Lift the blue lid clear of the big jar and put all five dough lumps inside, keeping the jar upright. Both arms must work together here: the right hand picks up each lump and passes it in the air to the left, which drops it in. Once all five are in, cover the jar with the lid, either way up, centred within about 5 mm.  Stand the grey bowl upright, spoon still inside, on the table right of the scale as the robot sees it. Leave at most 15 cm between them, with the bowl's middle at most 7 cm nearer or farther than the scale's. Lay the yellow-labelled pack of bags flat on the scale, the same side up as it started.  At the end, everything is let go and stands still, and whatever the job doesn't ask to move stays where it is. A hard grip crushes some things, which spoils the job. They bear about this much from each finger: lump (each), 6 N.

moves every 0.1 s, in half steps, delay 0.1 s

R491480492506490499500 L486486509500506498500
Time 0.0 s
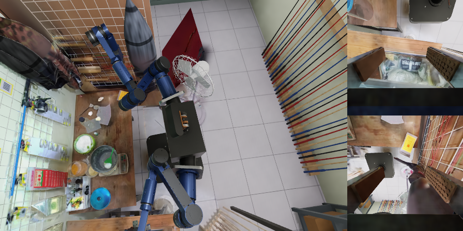C570 R411759429502600500482500598075 L446799191497600502598503521075

R475458485512476502500 L473472521501514494500
R468432469518464502500 L461450531498520491500
R464410456524454501500 L453432539494524489500
R473390443533448501500 L450410545490528488500
R485376434541446498500 L452394545488530487500
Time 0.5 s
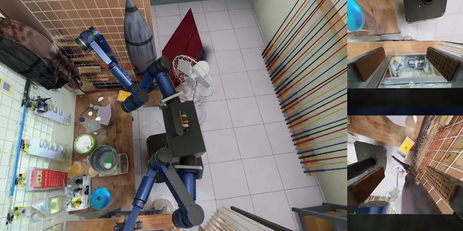C570 R405743421502599517455486588075 L436786199504600498600496504075

R516356440546450497500 L465376542482528488500
R543340450549458498500 L476366540475524491500
R571342472547474501500 L492346537470520496500
R596346491544486505500 L508328532465516501500
R611358506539498510500 L527318528463510509500
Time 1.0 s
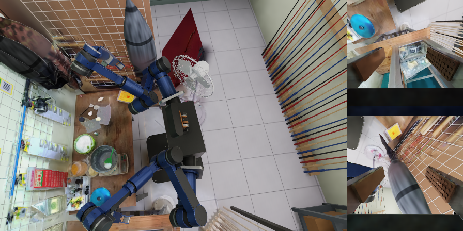C570 R417703409493583556427458554075 L430748211509596474598486484075

R621372519533506511500 L546316524462508515500
R628388532526512511500 L565318521463506523500
R632400543522516515500 L582324521466504528500
R636408552520520512500 L600334520469504532500
R639414557518522512500 L614344521472506537500
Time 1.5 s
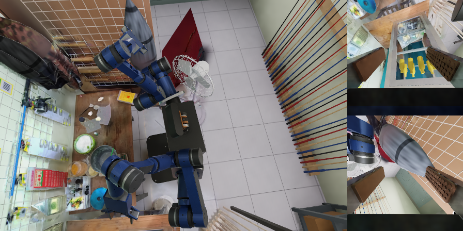C570 R453672417496564577437439548075 L447699217489581443598500481075

R643416560520522510500 L629362520474506540500
R648416563525524509500 L641376519476506540500
R654416556525526505500 L651398519477508540500
R659416553526524503500 L659412520477508540500
R662418547529524500500 L668432518477508540500
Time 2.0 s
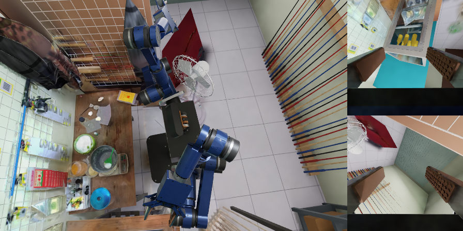C570 R493649433512546588452425546075 L485664222459555427591530472075

R665420540527526497500 L674446519477508542500
R667422532526526495500 L676468516477508542500
R670422527526526491500 L678484516475508542500
R672426519527526489500 L681506514477506542500
R673428515525528487500 L681520514477504542500
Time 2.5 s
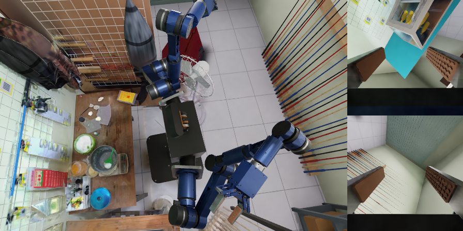C570 R539626442538520590457417536075 L533654226439517423571555456075

R674432509524528484500 L679542514475504542500
R673432505524526480500 L675558513473502541500
R664438499522526480500 L667578514475498542500
R654446495520524480500 L660594514475494542500
R644454493519522479500 L652614517475492542500
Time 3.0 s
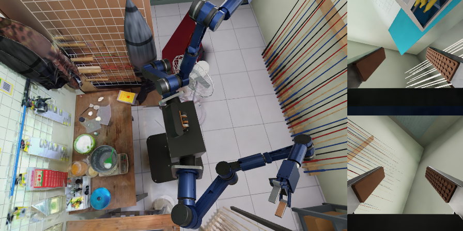C570 R584605443561490578450419529075 L581669230441473424546566440075

R637460489519522479500 L641628519475488542500
R626466485520520480500 L628644524477482540500
R617474485519518479500 L615656528481480541500
R610482482519518479500 L600666531486474540500
R602488478520518482500 L587674534488470538500
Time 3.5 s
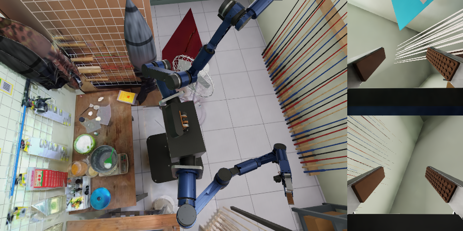C570 R620592438570460558437427525075 L620712237475437427530567432075

R593496474520518482500 L566682538492468539500
R588502471520516482500 L550688537498466538500
R580512467520516482500 L521692539505468538500
R575518464522518482500 L504694531507468534500
R567528463520520484500 L482688517510472533500
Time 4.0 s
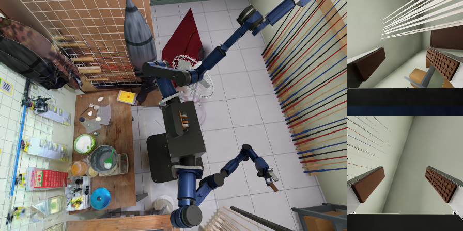C570 R639590431568438539428435523075 L631758247518434427526575439075

R561534459520520484500 L464684505512476533500
R556542456520522484500 L453680478510482531500
R550550453519522486500 L440674465510486529500
R543562448519524486500 L423666449509490526500
R538570444517526485500 L408660438507494526500
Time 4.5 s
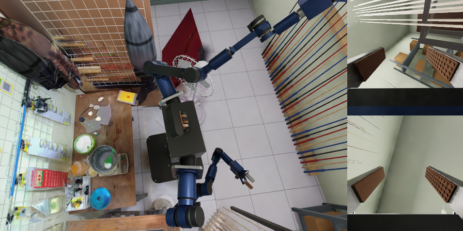C570 R653598419561422512422443527075 L618808245550452428514587452075

R532584441515528487500 L394648427505496527500
R527594436515530489500 L381640421505498526500
R520610431513532488500 L370626416505498526500
R511620425508538489500 L360612418503500527500
R502636419502542490500 L346602426507504528500
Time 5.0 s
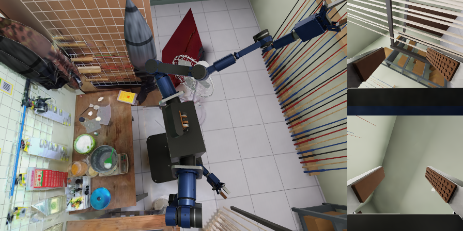C570 R658621401548414484424450542075 L587846225563470428493590457075

R492648411498544489500 L336592436512504529500
R485658405491546494500 L325578456518510530500
R479664404484550497500 L315568475524516533500
R470666408478550500500 L311554498530524533500
R463668419474548505500 L305542513532530535500
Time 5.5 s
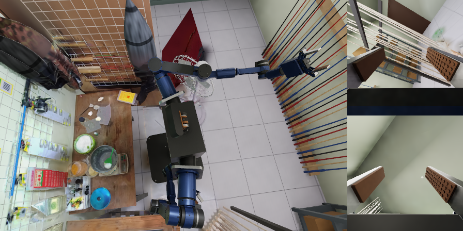C570 R653661375531409473447460575075 L540868214560502420464590475075

R452664427467544510500 L307530528534536535500
R442662433465540511500 L305518534531542537500
R435664448462536517500 L305504538527544540500
R433664468457534520500 L304494540525544540500
R435670499459522520500 L307480544522546541500
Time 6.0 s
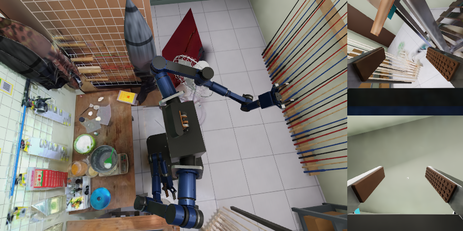C570 R638704359533406492483486598075 L486874222518542411433572520075

R438674522463510523500 L311468547520546543500
R440672535467504522500 L314454544516542544500
R439666539469498520500 L315444538511538547500
R436664542473496521500 L318434524507532546500
R432660545477496522500 L320424510505528546500
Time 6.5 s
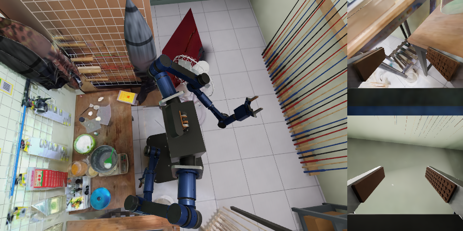C570 R622750367551416519488515598075 L433862234462550422426534558075

R424660552481494523500 L325412497501524545500
R415660554483492521500 L332404484497518544500
R417646548488494520500 L355402481494514540500
R418628540492496519500 L378404479493514533500
R430596531493496515500 L410422482495510525500
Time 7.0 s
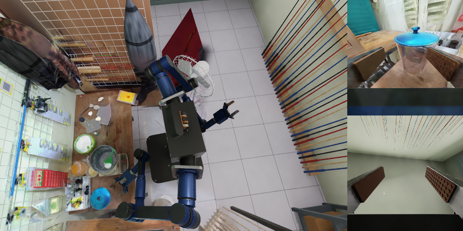C570 R601791380564431533479525594075 L388837233431527433432505573075

R445568519494496511500 L440440486496506520500
R470532508 L471472492498502508500
R492506500 L497496495
R496496499 L503502496
R494496499 L503504496
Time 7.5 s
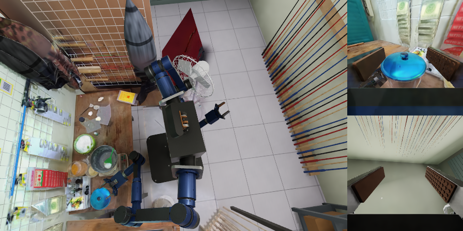C570 R593804384568437536475526593075 L376826231425518436435499576075

R496498499 L503504496
R496498497 L505504497
L502502498
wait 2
R478524506499500504500 L492512490498500500486
R458548514498500508500 L483522482498500500486
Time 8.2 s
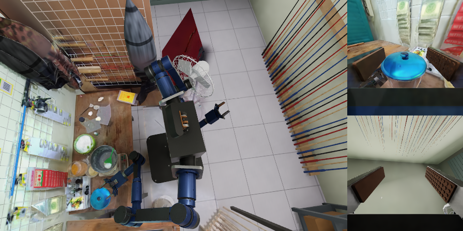C570 R592804384568437536475527593075 L376827231425518436435499576073

R429578520497500514500 L479528473500500500471
R404600521496498518500 L473532470500500500481
R376612518495498524500 L477522473500500500490
R357616512494500527500 L482512480
R345602497488498528500 L490506490500500500475
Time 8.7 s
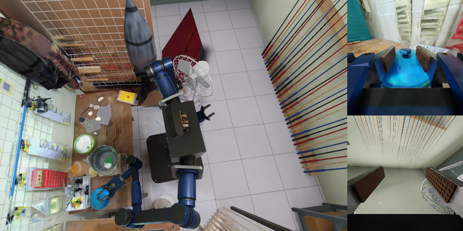C570 R566828388577449539471526592075 L370834225425518437435500576041

R338586481484496529500 L499502496500500500475
R333570466479494531500 L500500498500500500484
R331558457477490532500 L500500500500500500493
R328550455481492535500 L500500500500500500492
R324544454486496538500 L500500500500498500492
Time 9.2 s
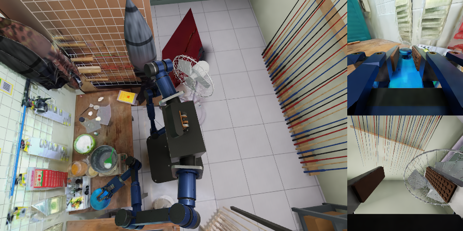C570 R522848381585480549458532585075 L369834224425518436435500576025

R321536457492502537500 L502482500
R321528459497508536500 L504462501
R319524469505518534500 L535468509500492502490
R319520477510528529500 L568482518500486502490
R335514480510530529490 L588496530500482500490
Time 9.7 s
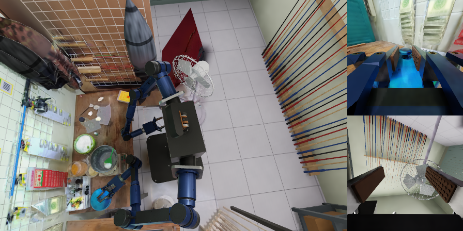C570 R473856370590510542457519588075 L375828224428517432431500573025

R353508482510528529490 L599502533500480498490
R358498477506522530493 L599506533502480498490
R366492467504518531500 L600506531502480500490
R377488475504520531490 L582538527500484500490
R385488483504522531490 L565568523500488498490
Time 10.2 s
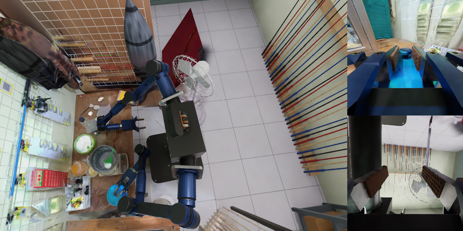C570 R433857365592534521476504597064 L401830231442517420419499558025

R386494499505524534493 L540588512498494498490
R391500512505526534500 L519598506
R401508516505526536500 L516600501
R401514525507528538500 L514598503
R397518536508528542500 L512584502
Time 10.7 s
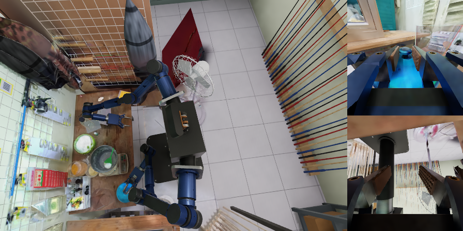C570 R403857367579561502501495600055 L408855233445517418417500555025

R393522545507526544500 L512570502
R379522563510526551500 L507550504
R361520580511526555500 L504536501
R353510582512522560500 L502516502500500500522
R344500584514518562500 L504502501500500500522
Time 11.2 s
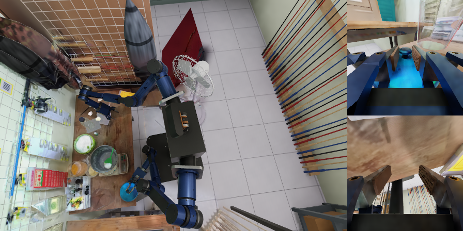C570 R368863385539592495529493595055 L409870234446518418417500555027

R348486573514510560500 L500500500500500500517
R350474563515506558500
R373472550513504548500 L503480505
R395476542512502539500 L507460507
R439516530508500522500 L504454509
